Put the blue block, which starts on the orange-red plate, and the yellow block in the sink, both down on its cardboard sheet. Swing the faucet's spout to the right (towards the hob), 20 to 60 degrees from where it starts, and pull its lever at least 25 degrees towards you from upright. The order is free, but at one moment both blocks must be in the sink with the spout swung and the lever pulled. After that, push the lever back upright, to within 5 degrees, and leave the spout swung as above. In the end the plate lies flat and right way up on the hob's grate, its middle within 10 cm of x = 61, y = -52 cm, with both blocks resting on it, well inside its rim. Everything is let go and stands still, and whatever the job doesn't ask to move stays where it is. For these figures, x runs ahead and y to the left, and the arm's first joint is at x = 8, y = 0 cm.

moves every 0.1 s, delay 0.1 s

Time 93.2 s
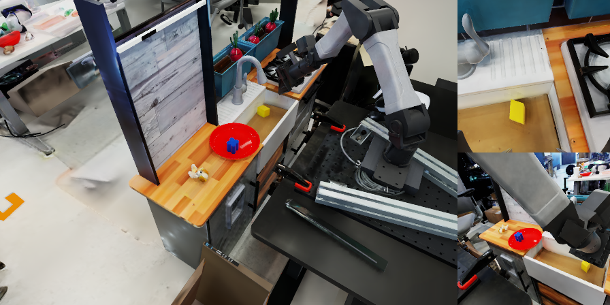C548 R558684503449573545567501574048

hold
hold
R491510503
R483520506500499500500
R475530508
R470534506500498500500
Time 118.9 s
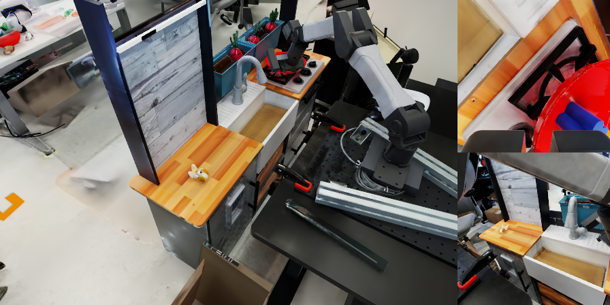C548 R574679530491590543476456586001

R496502516505499504499
R495501517506499504499
R495498518507499504499
R494499518507499504499
R494501518507499504499
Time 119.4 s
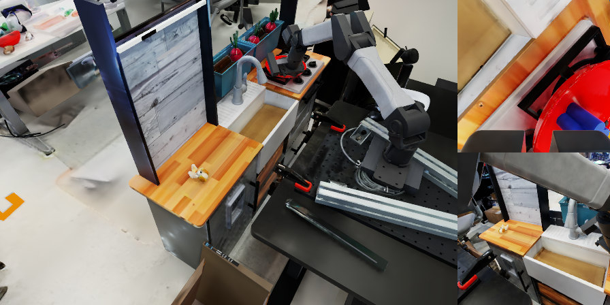C548 R574683529491590542475457587001

R494504518507499504499
R494506518507499504499
R494504518506499504499
R495504516506499504498
R496503514505499504498
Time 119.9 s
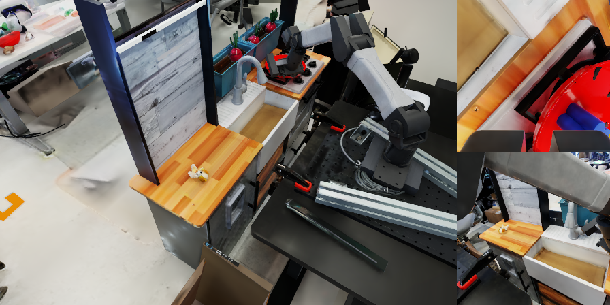C548 R573684531491590544476456586001

R496502513505499504498
R496502512504499504498
R496502512504499504498
R497501511504499503498
R498500509503499503498
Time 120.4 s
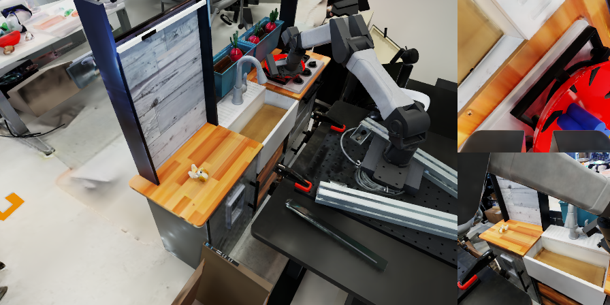C548 R573685532490588546476453585001

R498499506
R498499503
R498499501
R498499501
R498499500
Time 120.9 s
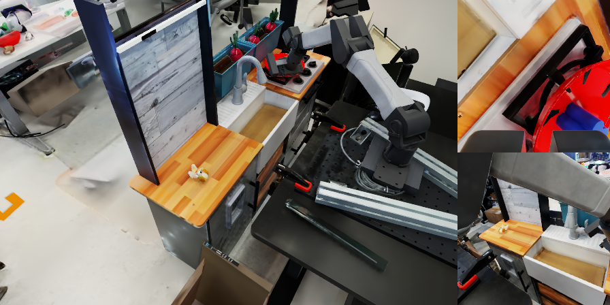C548 R573685534488588547477452584001

hold
R499499500500500500528
R499499500500500500528
R499500500500500499523
hold
hold
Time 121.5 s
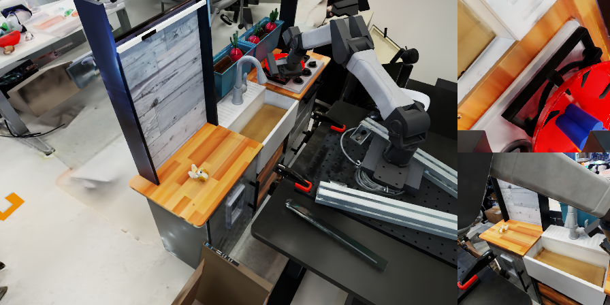C548 R573685534487587547477451584031

hold
hold
hold
hold
R501493499
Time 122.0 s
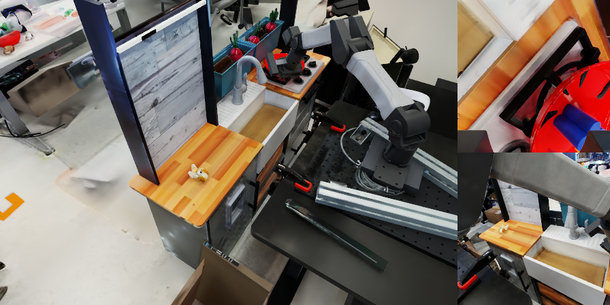C548 R572685535487587548477451584030

R502487499
R502481499
R502476498
R503465496
R504453494
R508438486501500500505
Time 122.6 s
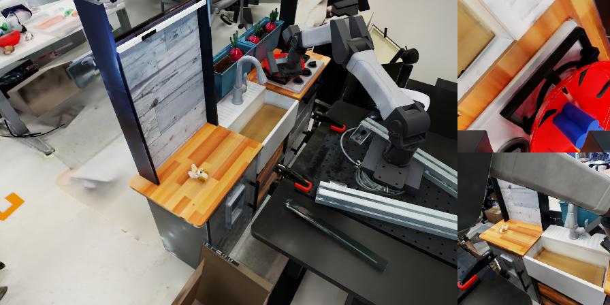C548 R573684534488588546477453585030

R510424479502500500505
R510424480503500501506
R507431487505500502500
R505453492504500501500
R505473494
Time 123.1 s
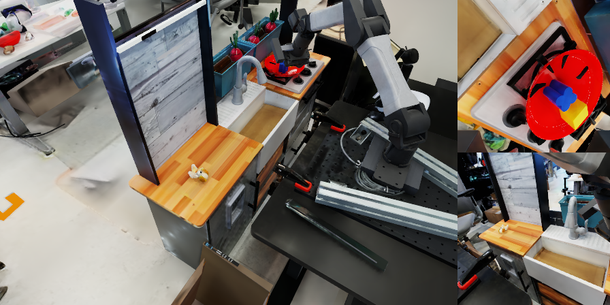C548 R575665527488588546476453585035

R504485495
R504487495
R504487495
R504486496
R503484498
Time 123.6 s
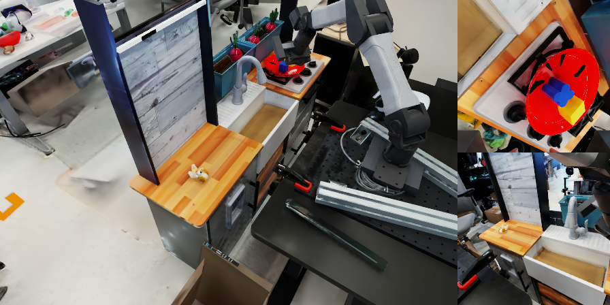C548 R576665525488589545476454585035

R502481502
R501484503
R502492501
R502502499
R503508497
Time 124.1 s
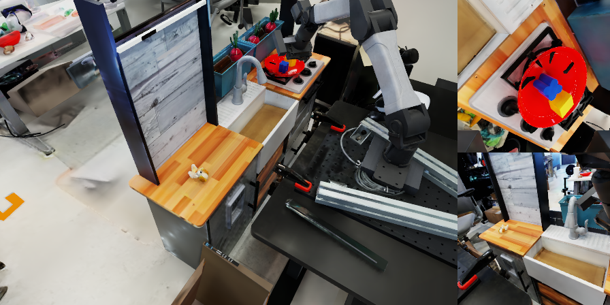C548 R575658527487587548476450583035

R502509497
R502508497
R501507498
R501507498
R501506498
R501506498
R501506498
R501506498
R501506498
R501506498
R500506499
R500505499
R500505499
R500505499
R500505499
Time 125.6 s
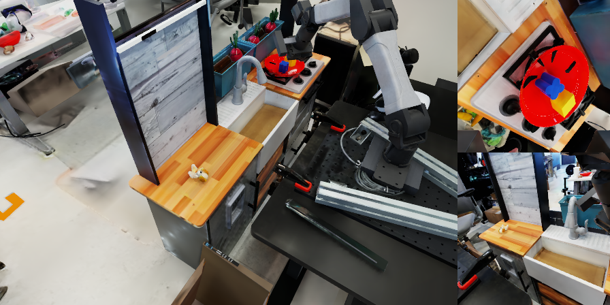C548 R576659526487587548476451584035

R500504500
hold
hold
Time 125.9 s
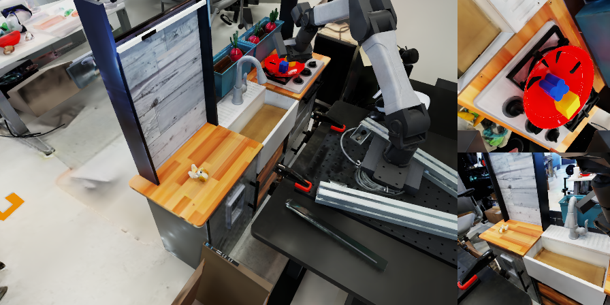C548 R576660526488588546476452584035

done
